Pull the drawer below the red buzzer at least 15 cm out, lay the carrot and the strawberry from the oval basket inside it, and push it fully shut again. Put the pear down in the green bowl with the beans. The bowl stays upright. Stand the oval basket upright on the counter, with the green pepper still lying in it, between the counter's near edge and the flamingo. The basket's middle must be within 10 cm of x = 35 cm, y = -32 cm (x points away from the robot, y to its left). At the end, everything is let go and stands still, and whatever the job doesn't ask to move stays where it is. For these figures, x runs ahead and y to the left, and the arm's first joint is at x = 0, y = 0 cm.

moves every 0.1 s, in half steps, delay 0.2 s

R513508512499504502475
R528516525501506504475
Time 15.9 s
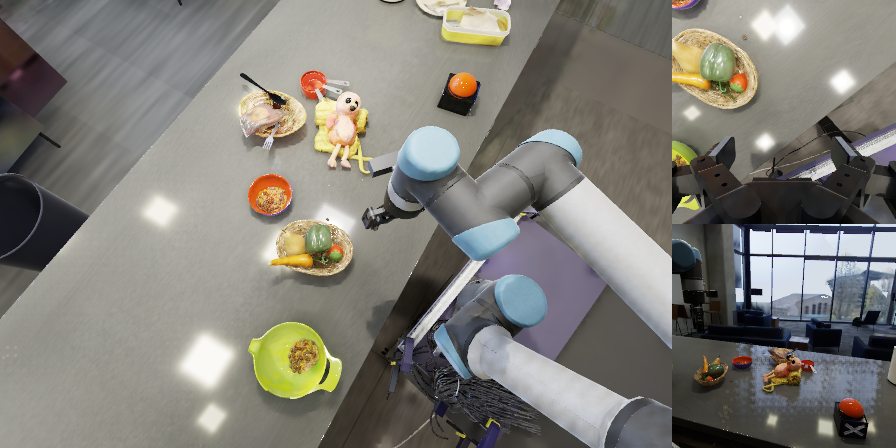C572 R531680308499600501595501532085

R558536551501512511477
R579548568503516513493
R599560584502522517500
R605562587502522517500
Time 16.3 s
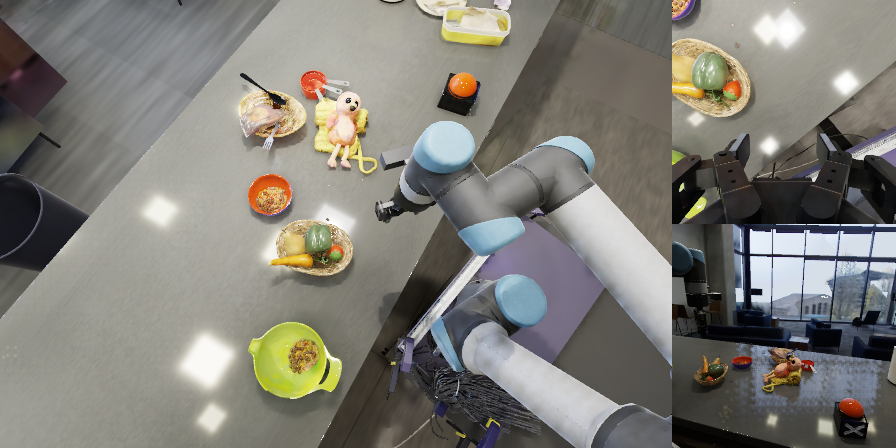C572 R538684314495600501596505527060

R608564590501522519500
R607564592501522519500
R607566592501524519500
R607566592501524519500
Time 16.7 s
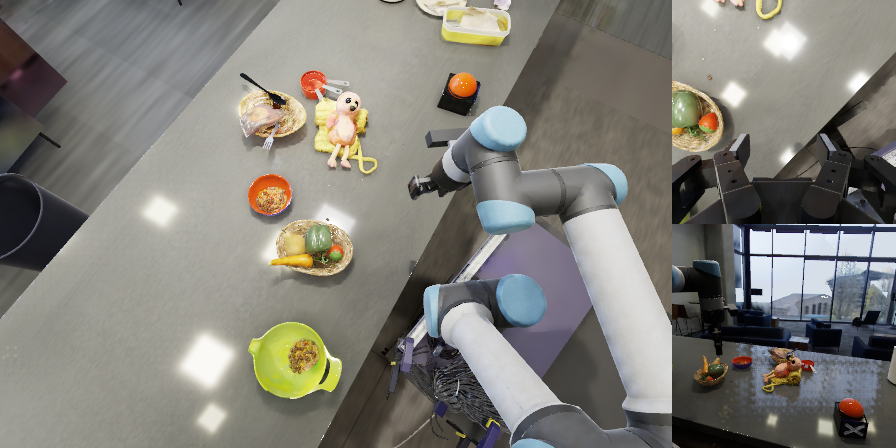C572 R557694331484599504598515514060

R606566590501522519500
R606566590501522519500
R606568590499522518500
R606568590499524518500
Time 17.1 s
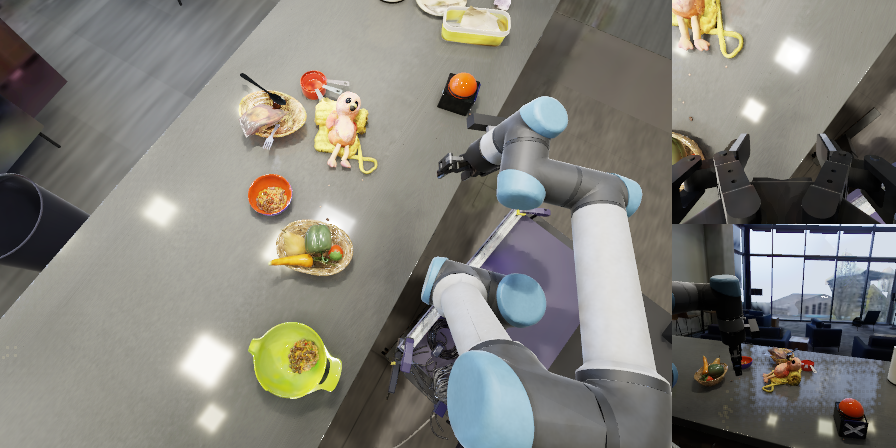C572 R577706348473596509596527500060

R605568591501524519500
R605566591501524519500
R605564591501522519500
R605564591501522519500
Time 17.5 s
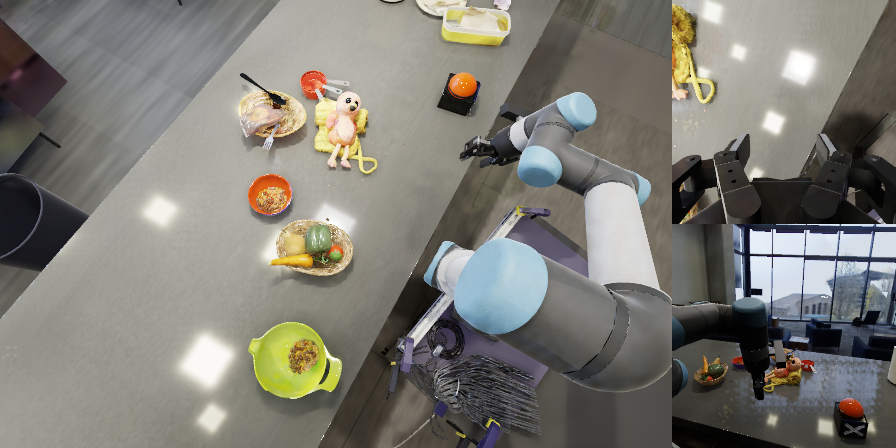C572 R597718366464592514591538486060

R607564592503522519500
R607564594501524519500
R607566592501524519500
R605568591501524519500
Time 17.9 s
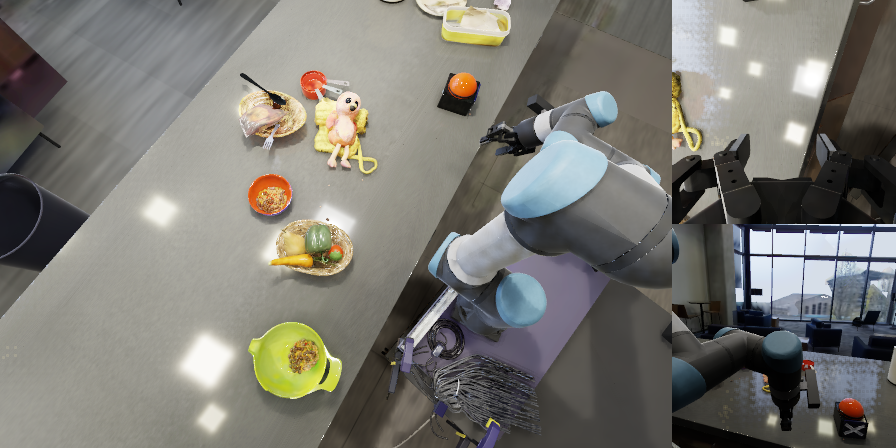C572 R616729383456587521583548474060

R602576589501524519500
R598580587501524519500
R591592583503516518500
R588600580505510518500
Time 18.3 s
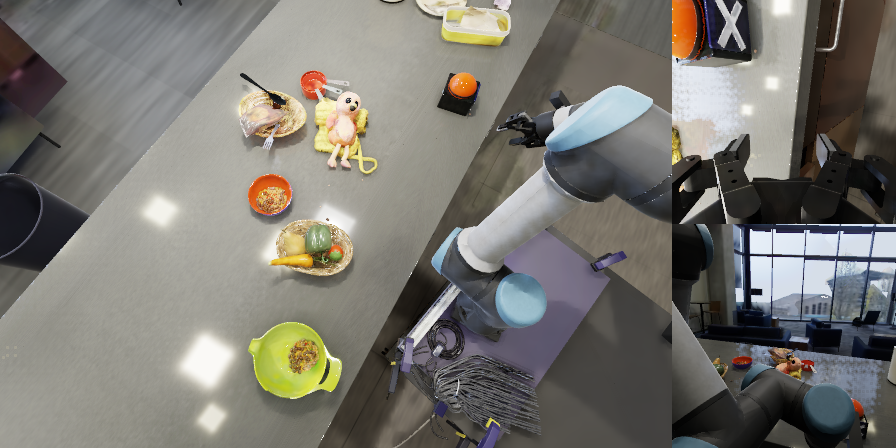C572 R636742400450582529572558462060

R579610574508504517500
R574614570506502514500
R559606556507500512500
R549596547506500510500
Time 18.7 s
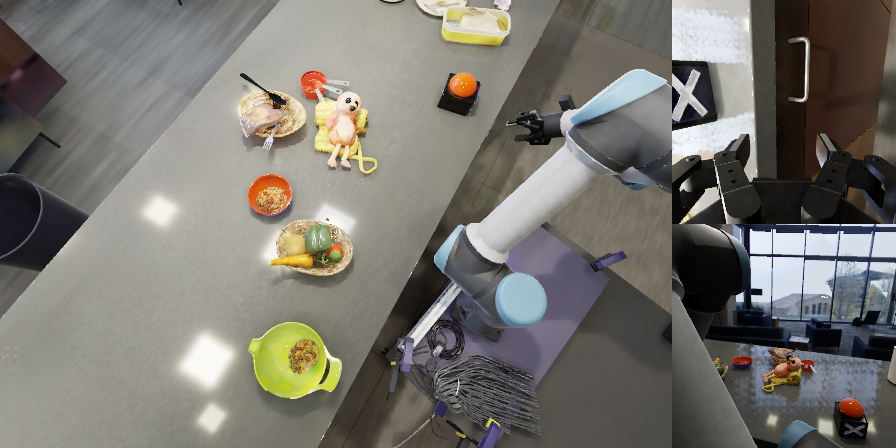C572 R652760415443575535564566461060

R531568529504500509500
R523548521502500507500
R508522508
R504512501
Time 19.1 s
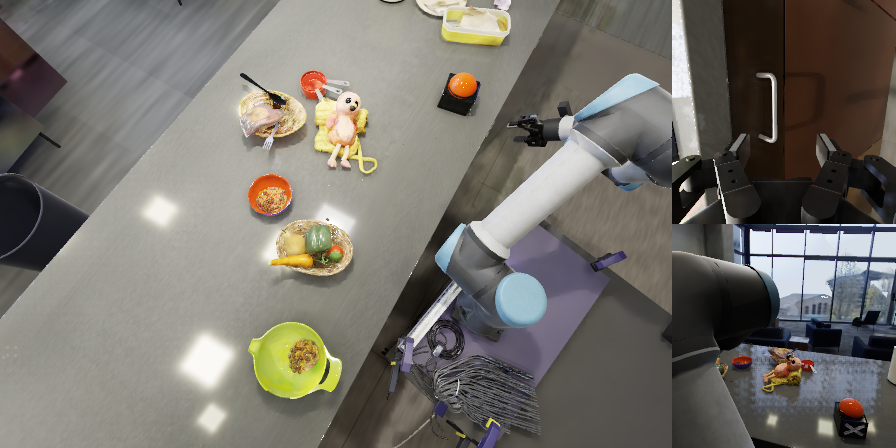C572 R661776424439570537559572463060

R499504498
R499504498
R497504497
R497504497
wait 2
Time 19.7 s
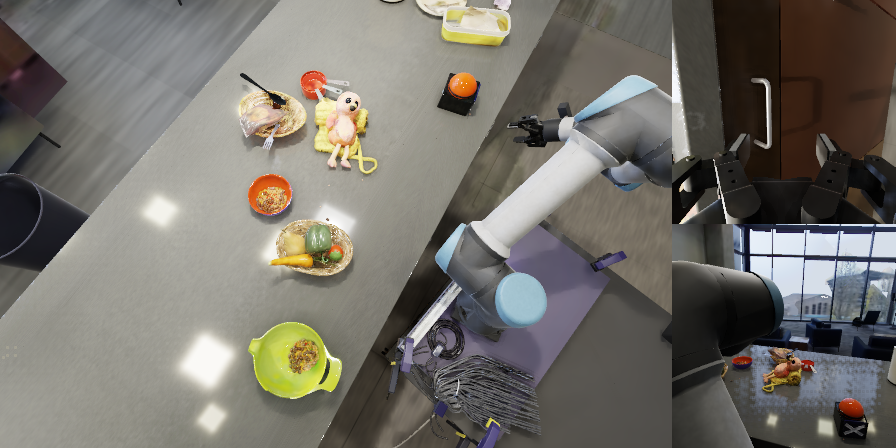C572 R661777424439569538559572464060

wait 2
R492510506
R484522514
R468540526
R459552534
R459550534
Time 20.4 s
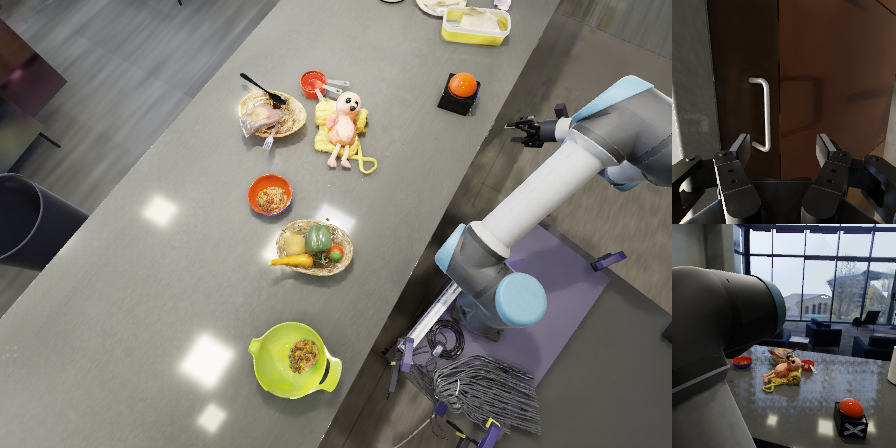C572 R659780425438569538559572463060

R464544532
R468536524
R468536524
R474528518
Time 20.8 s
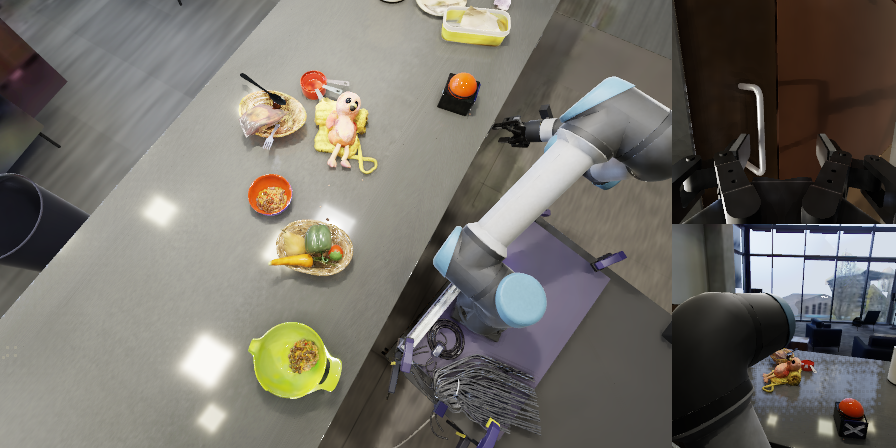C572 R652789431438569537558572463060

R479522517
R487510509
R494504507
hold
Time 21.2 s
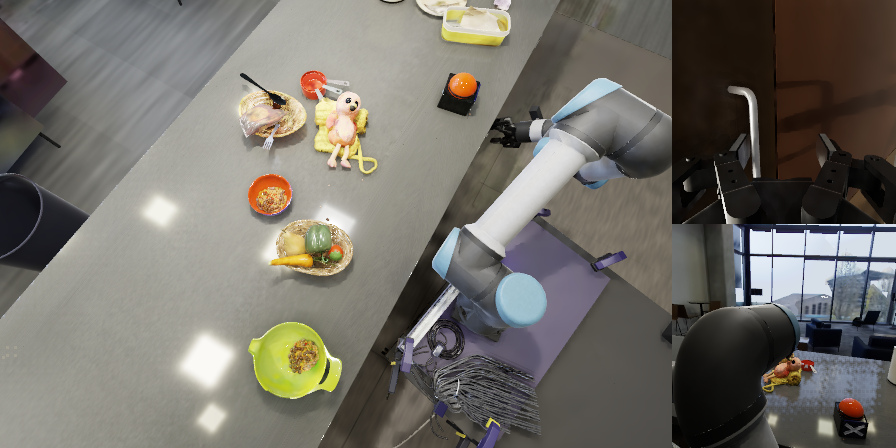C572 R648794434438569537558572463060

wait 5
R510498494
R520498489499500498500
R540496476489500480500
R554492469481500466500
R575486454469500448500
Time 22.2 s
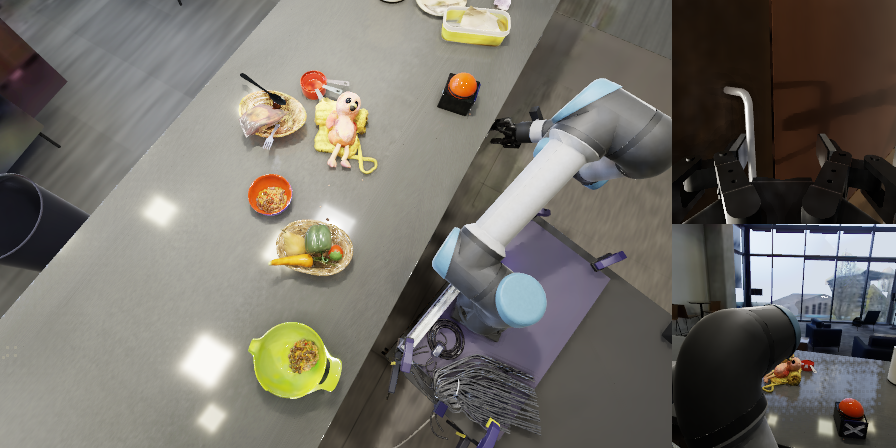C572 R650794433439570537560571463060

R587484447464500442500
R598484440470500450500
R600486439479500465500
R601490437490500483500
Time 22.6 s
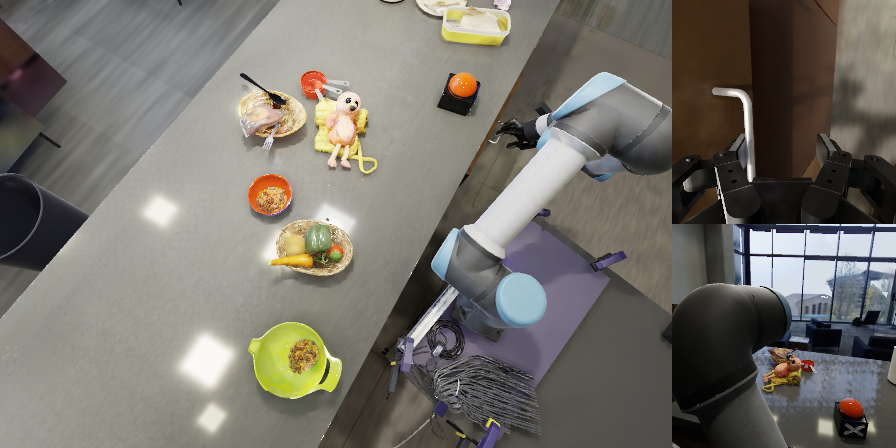C572 R663793425464591521577542452060

R603492437496502493500
R595494441
R588494445
R572494456
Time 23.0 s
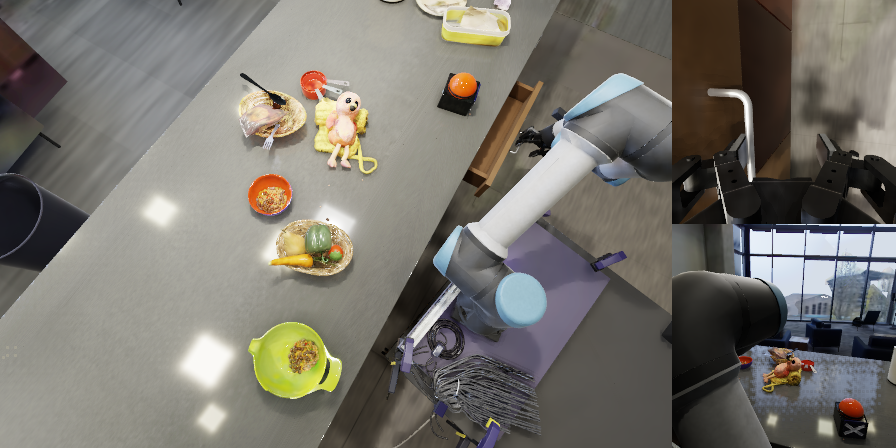C572 R680792414474595515581530450060

R565494462
R547494472
R539494478
R522496487
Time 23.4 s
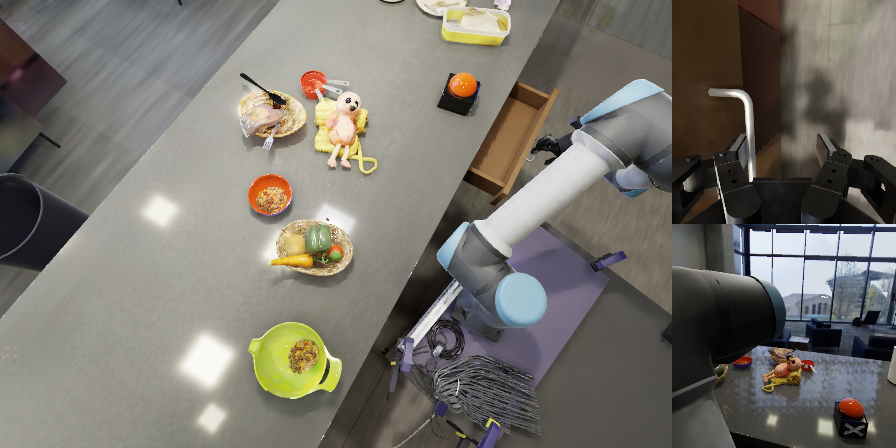C572 R692792406474595516581530449060

R512496493
R505498497
R505498497
R503498497
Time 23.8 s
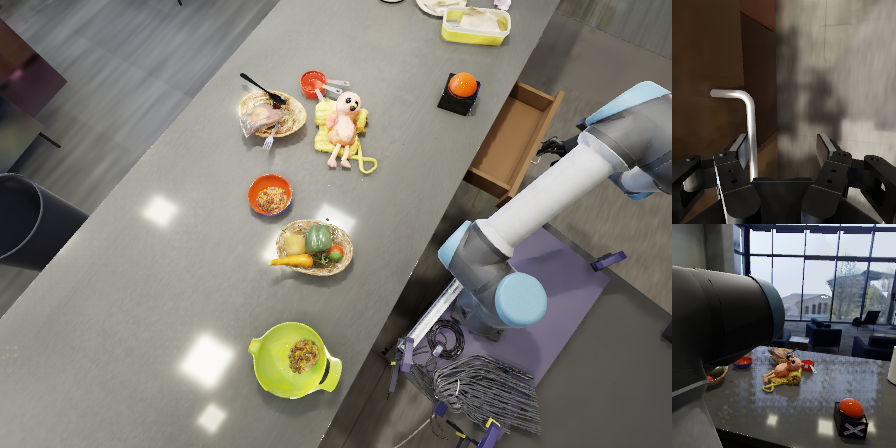C572 R696791404474595516581530449060

R503498497
hold
hold
hold
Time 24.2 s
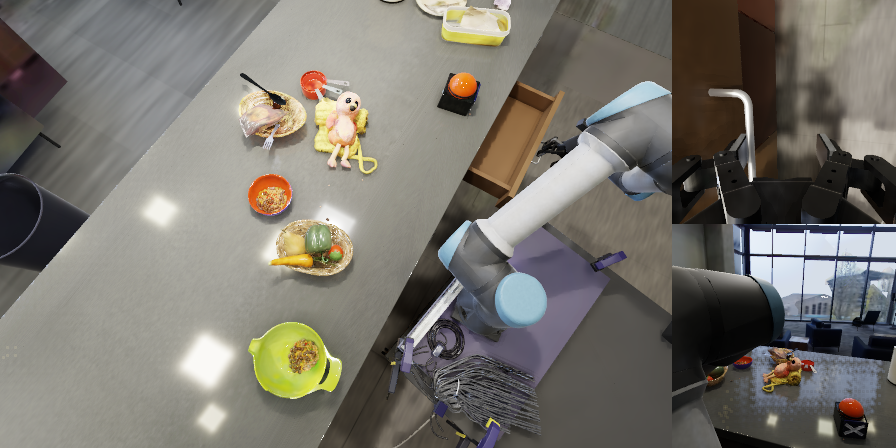C572 R696791404475595516581530449060

hold
R505480497
R510460494
R518420486
R524394482
R507370469500496500500
R484364460500494500500
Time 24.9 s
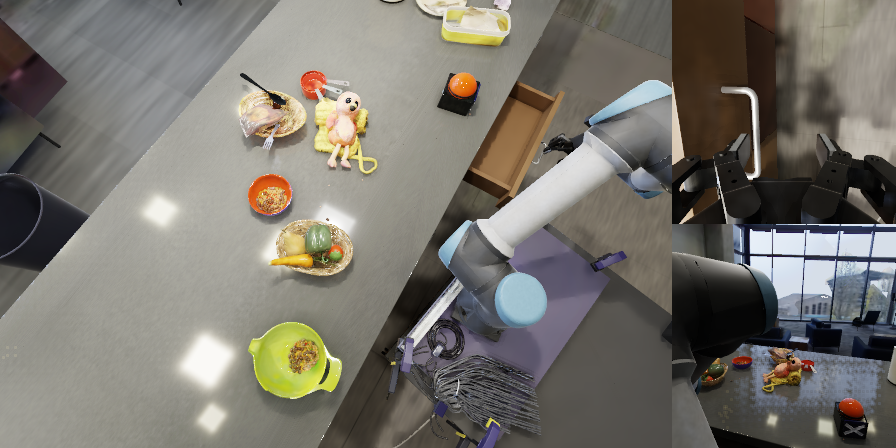C572 R699782403475595516581530449060

R436384447506476500484
R404410442513460499484
R373446440515450500486
R364460444515454500500
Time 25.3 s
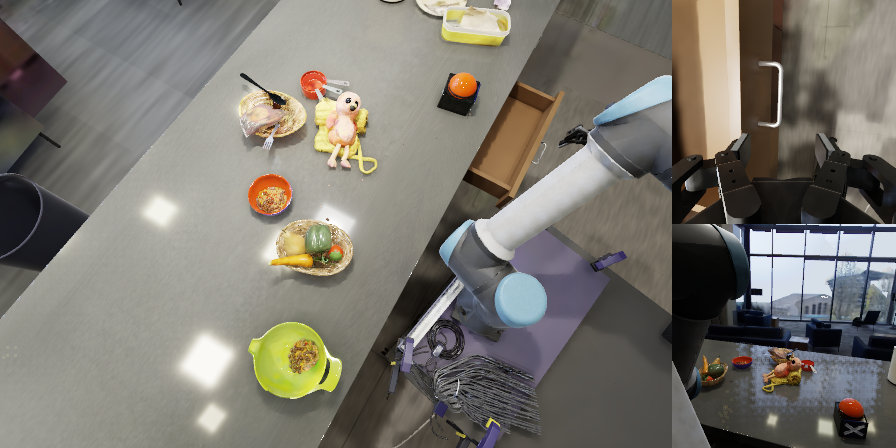C572 R693759395473595515585531457051

R358472444512456501500
R357472446515458500500
R357474446513458499500
R357474446515458500500
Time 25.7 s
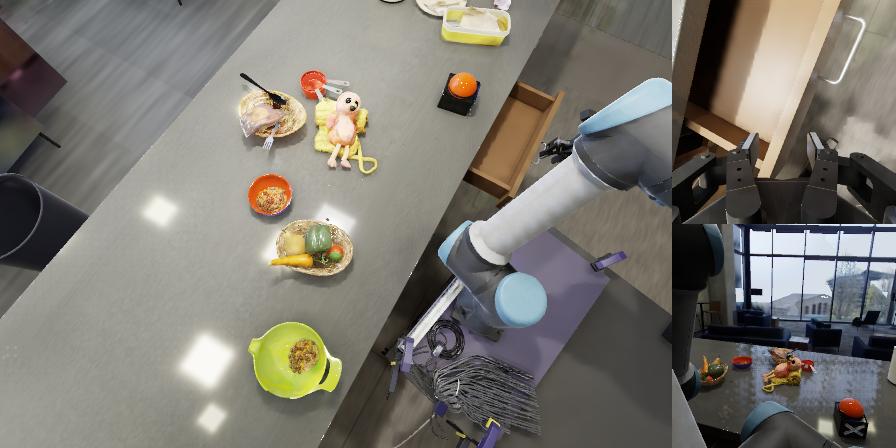C572 R669752384469594515593533487044

R358474444512456501500
R358474444512456501500
R356474443512456501500
R356474443513458499500
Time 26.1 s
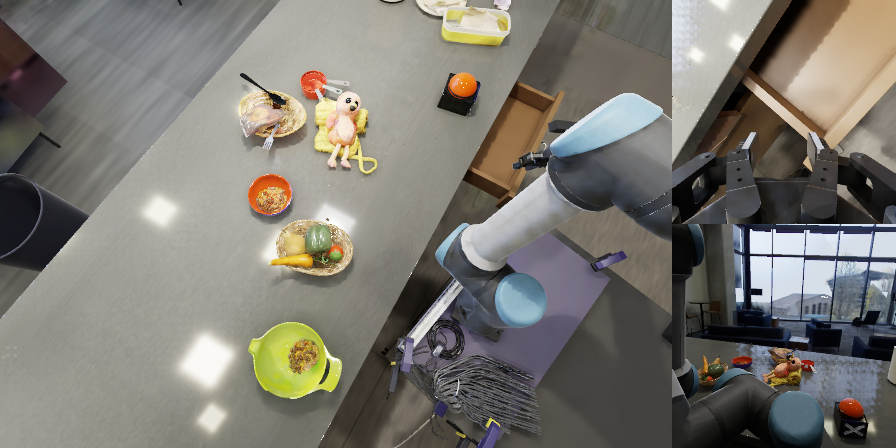C572 R643747373465593514593533515044

R356474443515458500500
R356474443513458499500
R358474442512456501500
R356474441512456501500
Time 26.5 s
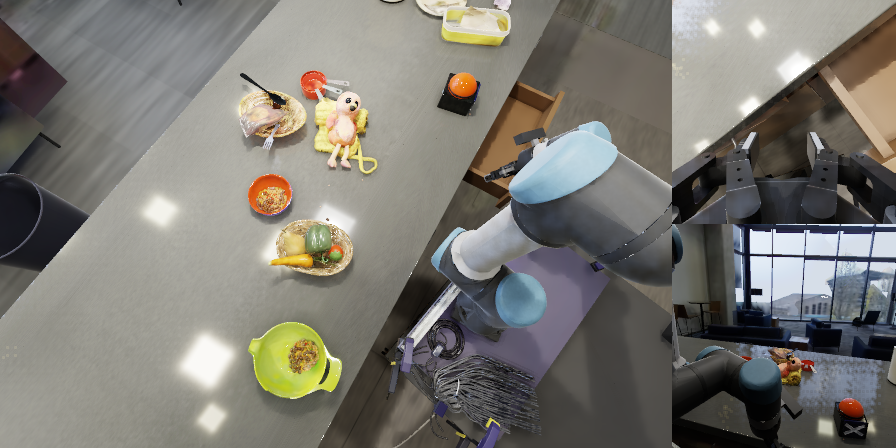C572 R617742363462592511586530542044

R356474441512456501500
R356474441512458501500
R356476441512458501500
R357476440512458501500
